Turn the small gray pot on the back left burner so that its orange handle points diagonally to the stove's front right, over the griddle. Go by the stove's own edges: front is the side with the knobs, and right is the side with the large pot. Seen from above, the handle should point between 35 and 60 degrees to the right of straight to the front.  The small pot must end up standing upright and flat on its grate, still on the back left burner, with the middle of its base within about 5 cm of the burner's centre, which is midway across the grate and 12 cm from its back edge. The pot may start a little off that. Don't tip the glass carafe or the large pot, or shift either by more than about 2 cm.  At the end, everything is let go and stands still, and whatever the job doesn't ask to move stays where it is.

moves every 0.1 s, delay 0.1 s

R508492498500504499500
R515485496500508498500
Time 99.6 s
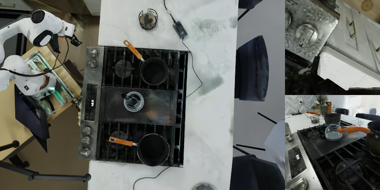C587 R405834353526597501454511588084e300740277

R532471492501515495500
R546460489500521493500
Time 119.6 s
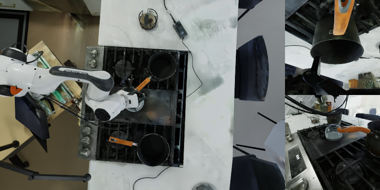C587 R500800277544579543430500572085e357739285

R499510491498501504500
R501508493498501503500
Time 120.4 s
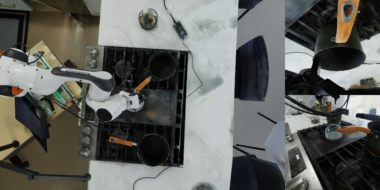C587 R500803275542582540431499572085e358740285

hold
hold
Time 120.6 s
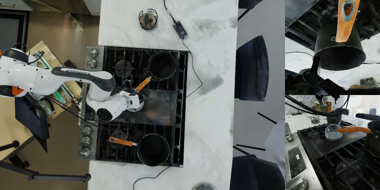C587 R500803275542582540431499572085e359740285

hold
hold
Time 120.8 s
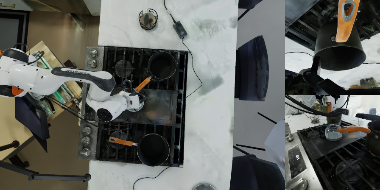C587 R500803275542582540431499572085e359740285

hold
hold
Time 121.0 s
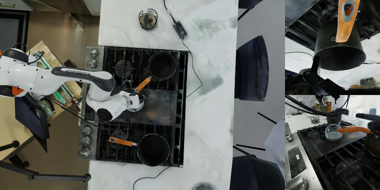C587 R500803275542582540431499572085e359740285

hold
hold
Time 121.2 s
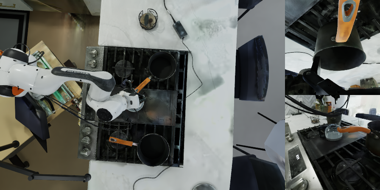C587 R500803275542582540431499572085e359740285

hold
hold
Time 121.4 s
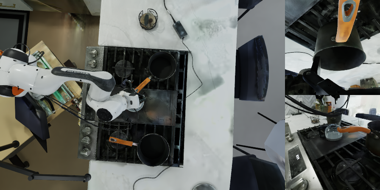C587 R500803275542582540431499572085e359740285

hold
hold
